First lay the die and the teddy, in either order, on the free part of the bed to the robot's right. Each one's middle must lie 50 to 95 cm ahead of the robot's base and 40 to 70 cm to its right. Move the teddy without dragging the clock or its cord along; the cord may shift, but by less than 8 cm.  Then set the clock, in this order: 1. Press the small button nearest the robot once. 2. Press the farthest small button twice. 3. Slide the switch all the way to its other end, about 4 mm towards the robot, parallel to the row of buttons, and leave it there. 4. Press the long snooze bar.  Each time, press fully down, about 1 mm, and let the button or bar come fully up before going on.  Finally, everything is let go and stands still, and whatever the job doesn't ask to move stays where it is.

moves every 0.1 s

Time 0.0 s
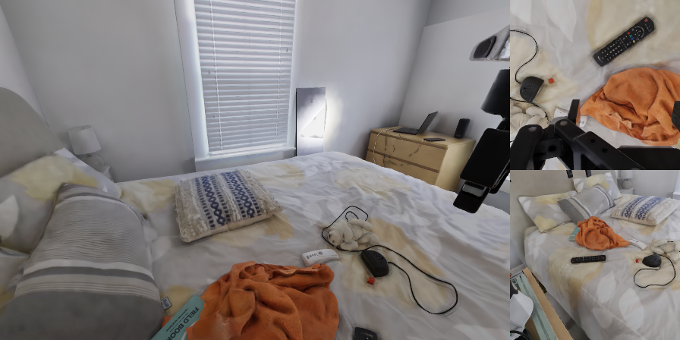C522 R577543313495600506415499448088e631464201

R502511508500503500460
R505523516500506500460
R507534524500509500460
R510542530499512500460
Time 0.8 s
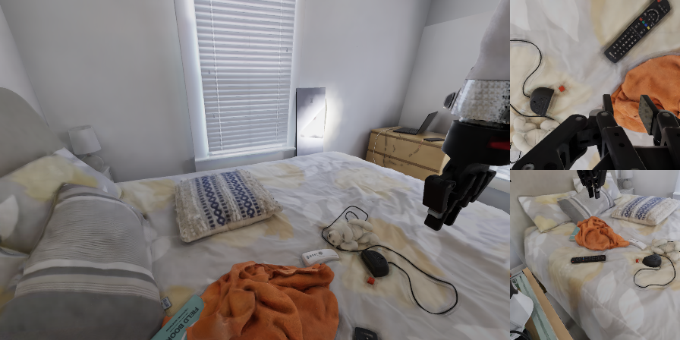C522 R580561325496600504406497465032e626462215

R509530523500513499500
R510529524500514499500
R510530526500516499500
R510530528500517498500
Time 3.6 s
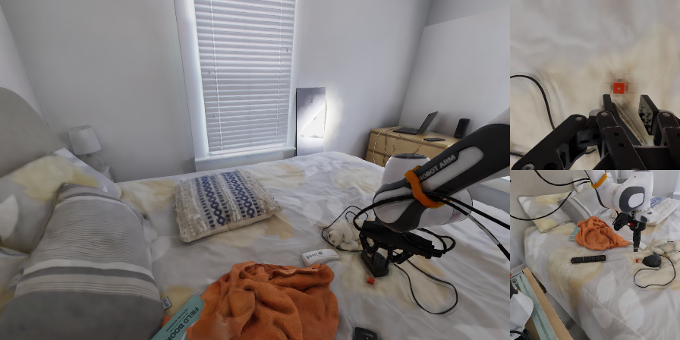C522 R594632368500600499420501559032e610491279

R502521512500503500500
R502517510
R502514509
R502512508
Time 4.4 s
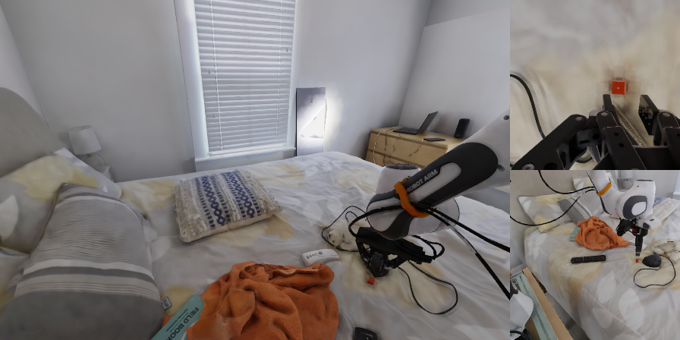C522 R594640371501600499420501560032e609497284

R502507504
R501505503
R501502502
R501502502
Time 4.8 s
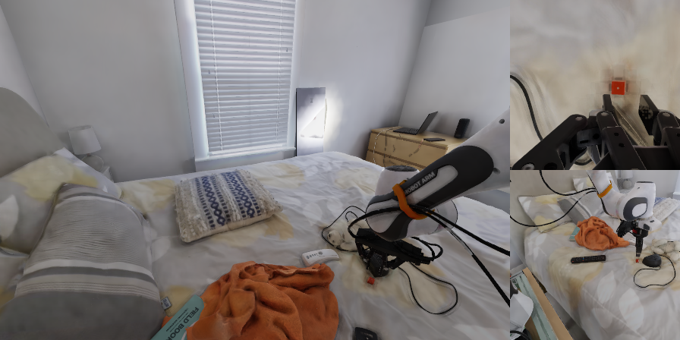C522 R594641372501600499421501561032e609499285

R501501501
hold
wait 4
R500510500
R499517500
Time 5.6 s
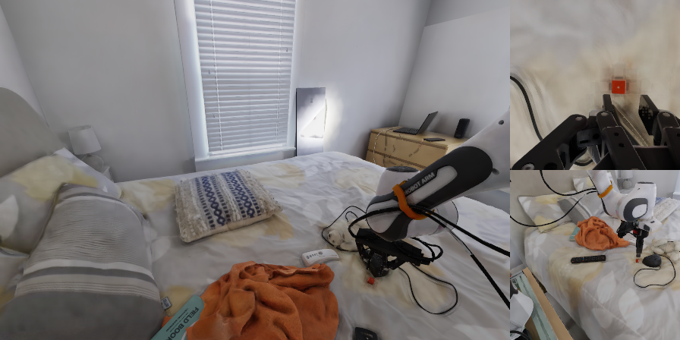C522 R595642372500600499421501562032e609499286

R499518500
R499519500
R498517501
R498512501
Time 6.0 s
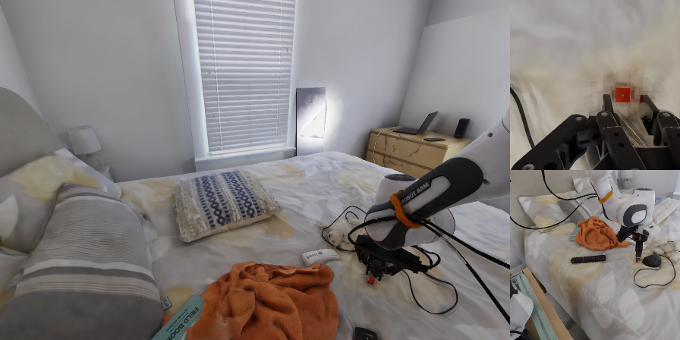C522 R595648372501600499421501562033e608502288

R498509501
R498507501
R498507501
R498507501
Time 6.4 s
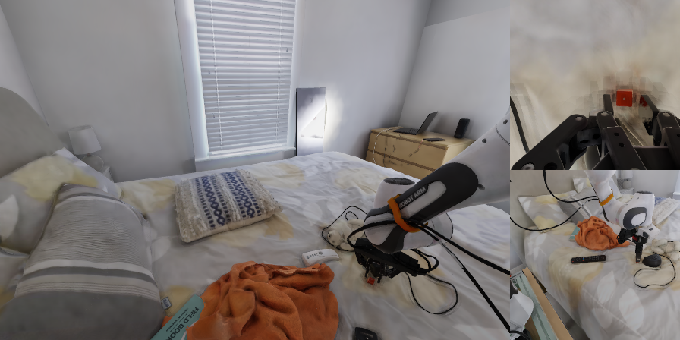C522 R595650372501600499421501562033e608504289

R498507501
R498508500
R498508500
R498508500
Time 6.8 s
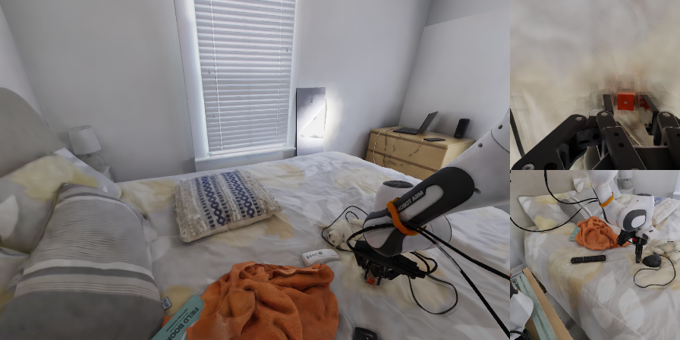C522 R595652372501600499421501562033e608506289

R498506500
R497503501
R497501501
R497500500
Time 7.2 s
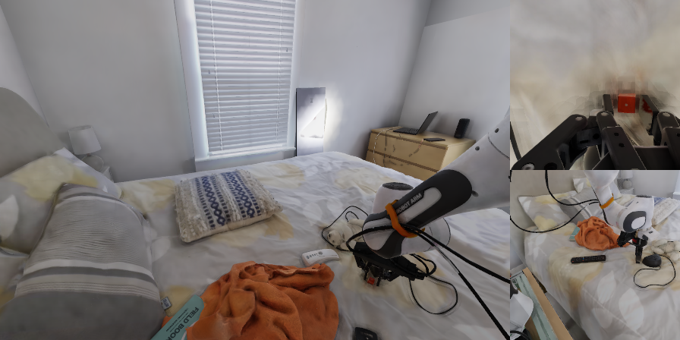C522 R595654372501600500421501562033e608507290

R498499500
R498500499
R498500499
hold
hold
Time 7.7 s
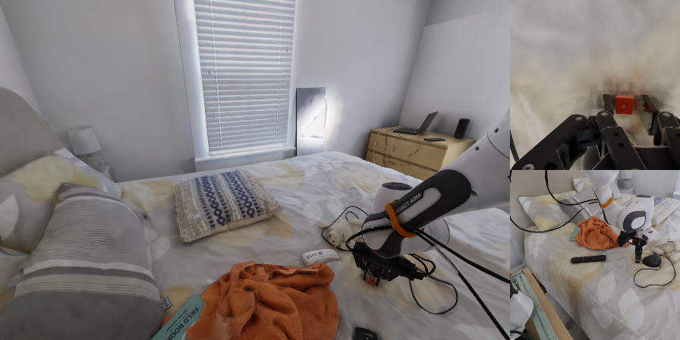C522 R594654372500600500421501562033e608507290

hold
hold
hold
R501500500500499501467
R500500500500499501467
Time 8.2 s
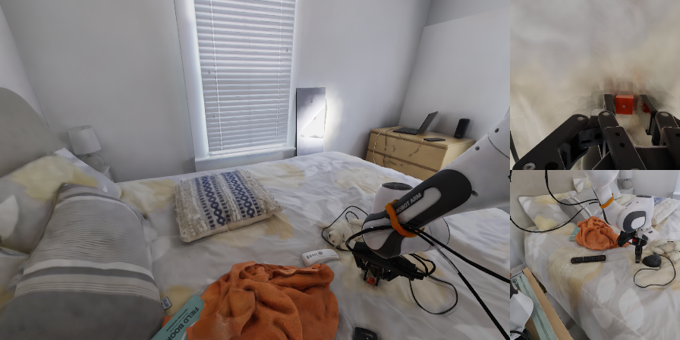C522 R594654372500600499421501562030e608507290

R500500500500499500469
R500499500500499500479
R500499500501499500484
R500499500501499500484
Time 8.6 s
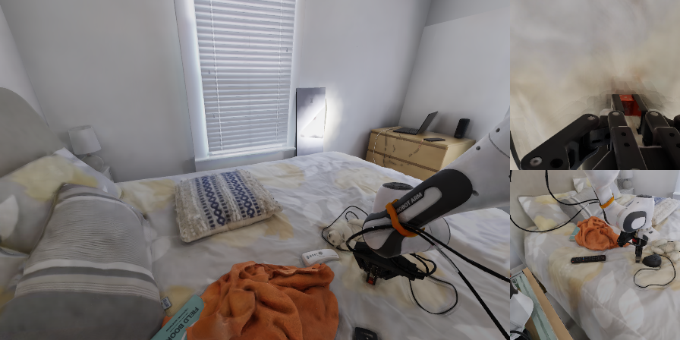C522 R594654372500600500421500561015e608507290

R500500499500500500484
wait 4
R500489498
R500479499
R502460499
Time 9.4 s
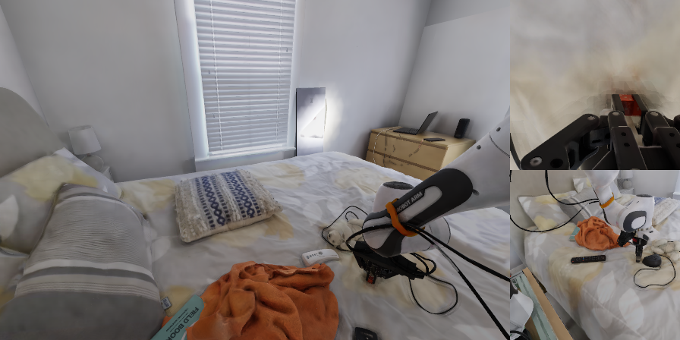C522 R594652373499600501421499561015e608506289

R505443498
R521432496
R536428495
R548444495
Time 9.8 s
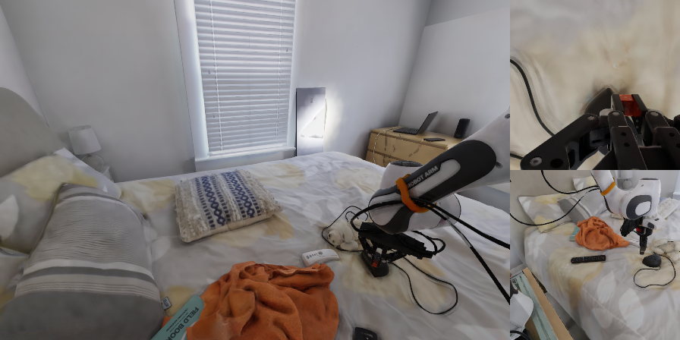C522 R599636376499600502421498561015e611497285

R554462495
R554479495
R539490494
R537494495
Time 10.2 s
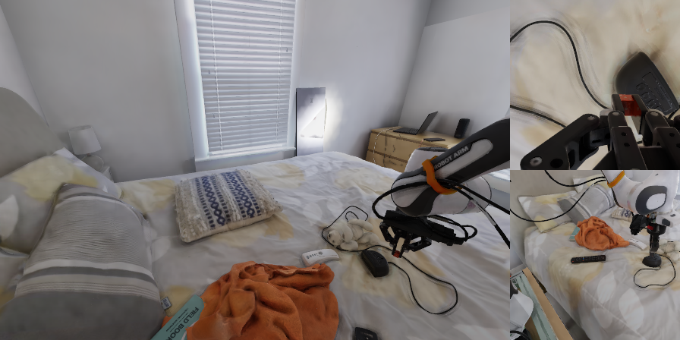C522 R614630377499600502421499561015e618493283

R537495497
R542494500
R535494500
R537494502
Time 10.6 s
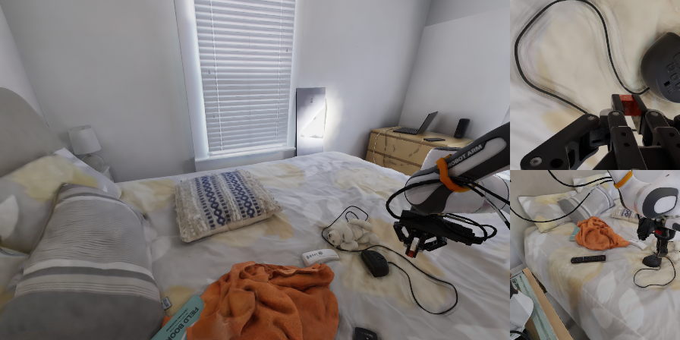C522 R625630377500600501421499561015e622493283

R539494504
R543494507
R535495506
R537497508
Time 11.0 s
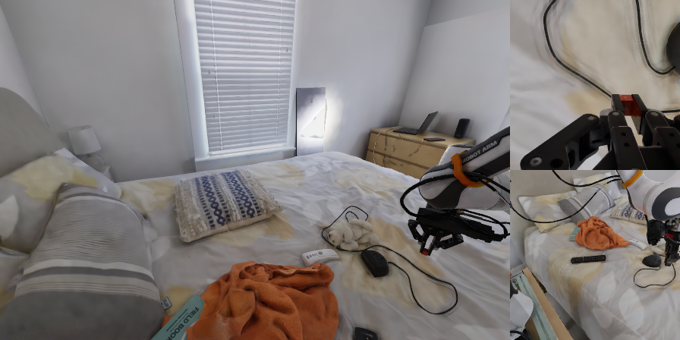C522 R636629378500600501421499561015e626493283

R539499509
R544500510
R536500509
R538500509
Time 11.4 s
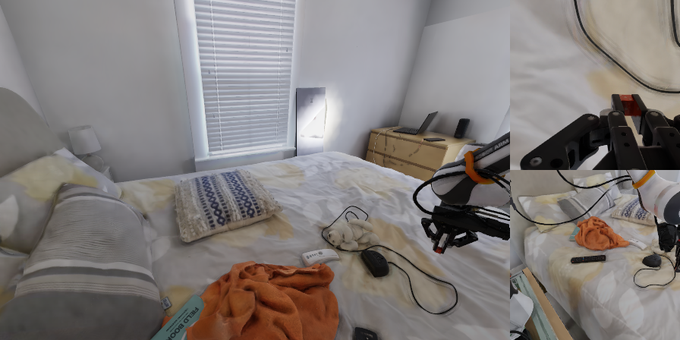C522 R648629379500600501421499561015e630494284

R539500510
R544500511
R536500510
R538501510
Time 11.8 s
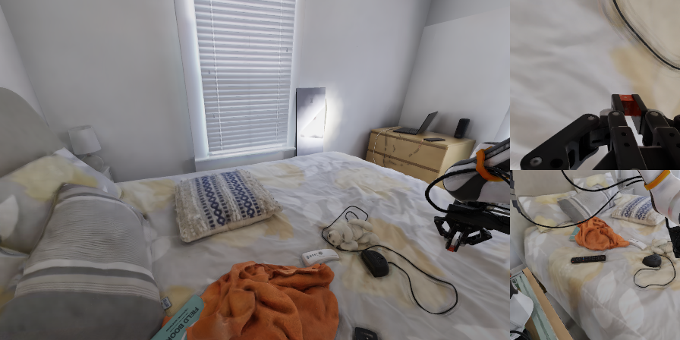C522 R661629381500600501421499561015e635497285

R540501510
R544502511
R537502510
R536509510
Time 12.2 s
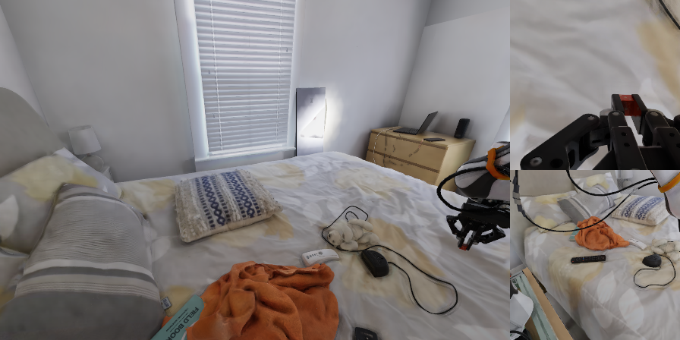C522 R672629383500600501421499561015e640501287

R536517510
R538523511
R530519509
R524524509
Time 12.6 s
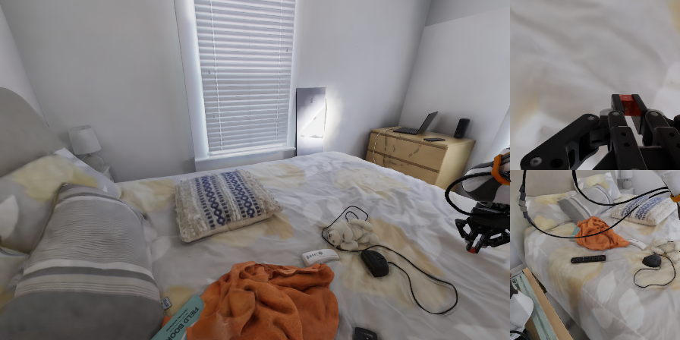C522 R682635384500600501421499562015e644507289

R517525508
R513525508
R510520507
R508517507
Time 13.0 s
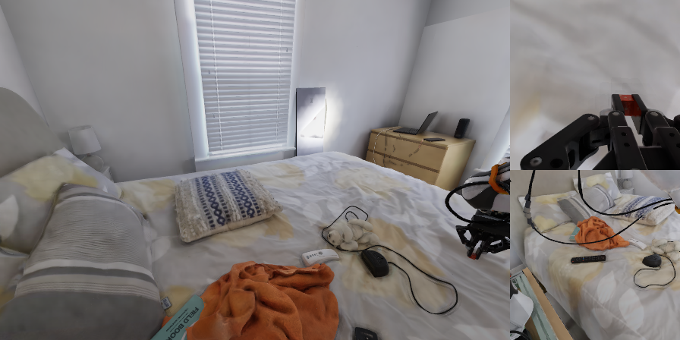C522 R685642385500600500421500561015e646513291

R507515506
R506513506
R505511505
R504510505
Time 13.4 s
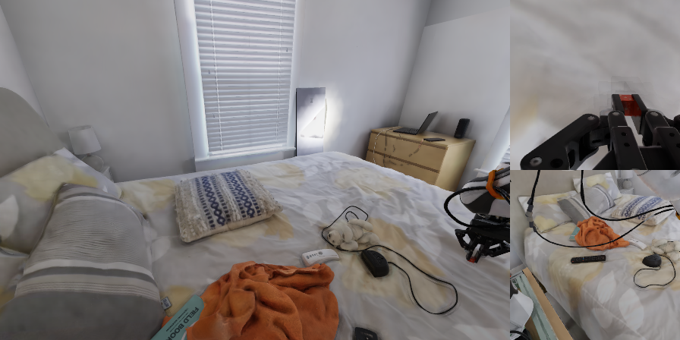C522 R686646385499600500421500561015e647517293

R504508505
R504508505
R504508505
R504508505
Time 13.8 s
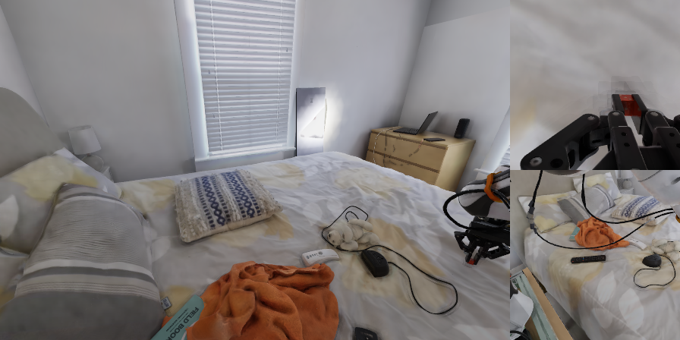C522 R687648385499600499421500561015e647519293

R503506505
R503504505
R503502505
R503502504
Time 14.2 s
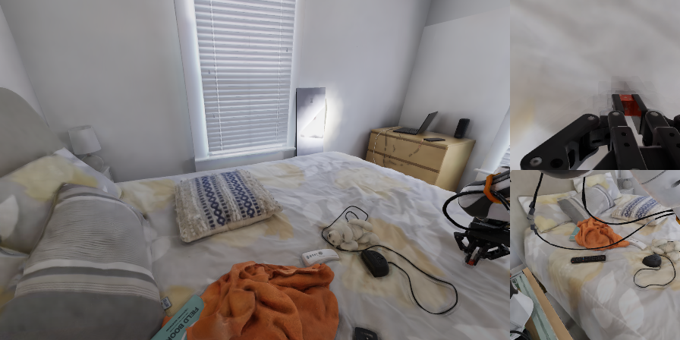C522 R687649386499600499421500561015e648520293

R502502504
R502502503
R502502502
R501502500
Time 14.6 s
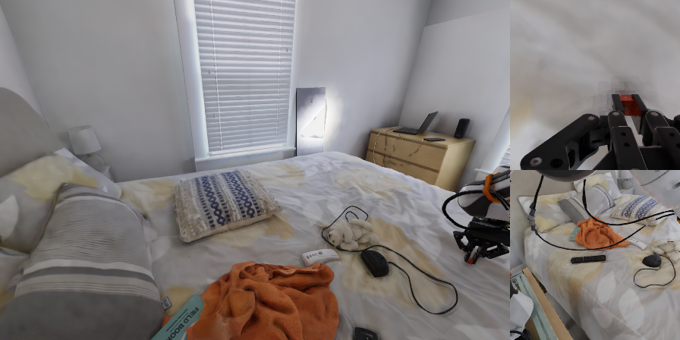C522 R687649387500600500421500561015e648521294

R501502499
R500502498
R500502498
R500502498
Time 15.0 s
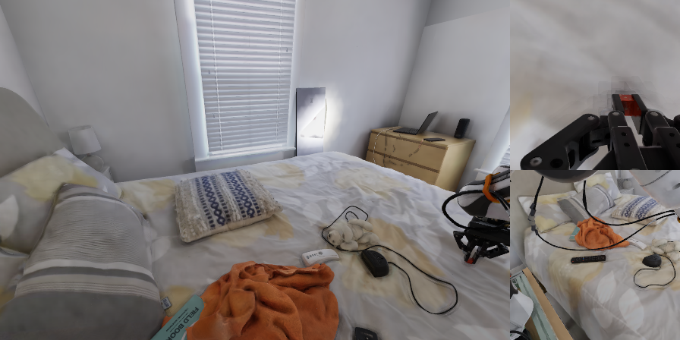C522 R687649387500600500421500561015e648521294

R500502498
R500502498
R500502498
R500502498
R500502498500500500540
R500502498500500500540
R500501498500500500540
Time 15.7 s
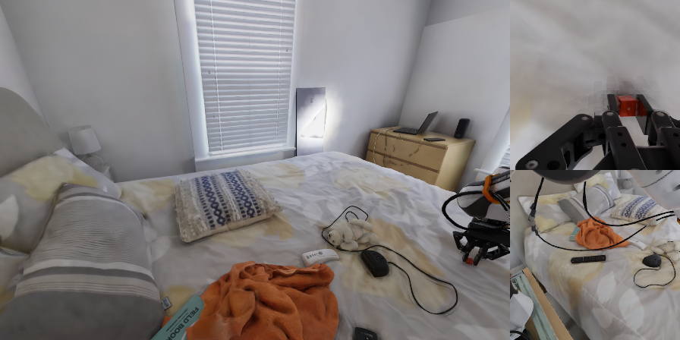C522 R687650387499600500421500561028e648521294

R500500500500500500540
R500500500500500500540
R501500499500500500540
R501499499500500500538
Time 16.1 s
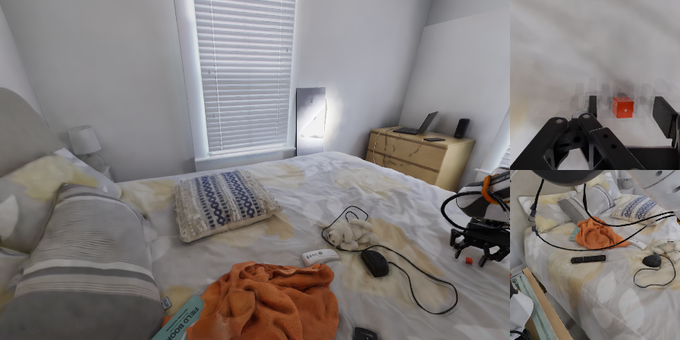C522 R687650387499600500421499561063e648522294

R501498500500500500530
R501497500500500500521
R501495502500500500513
R500493503
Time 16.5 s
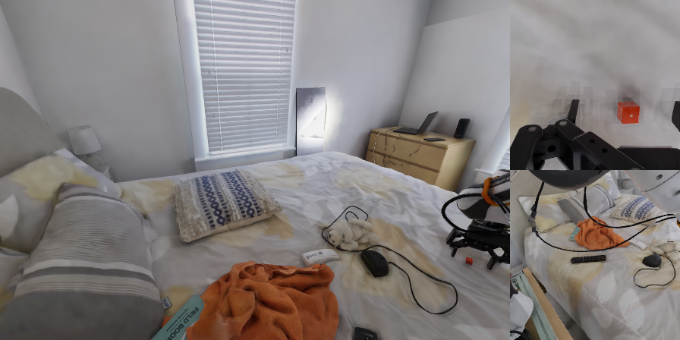C522 R687652386499600499421500561088e648523294

R499492504
R498493502
R498495500
R498496498
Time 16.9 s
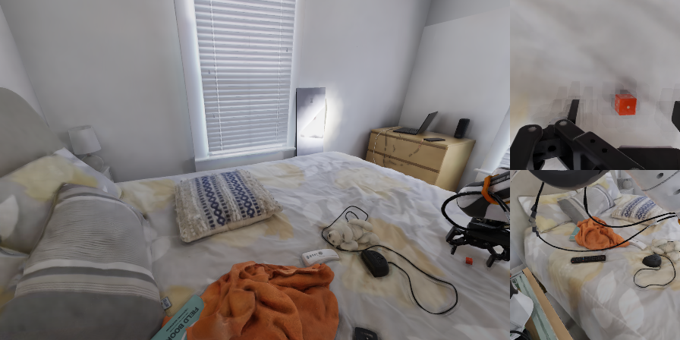C522 R687650387499600500421499561088e648523294

R498497498
R498497498
R498497498
R498498498
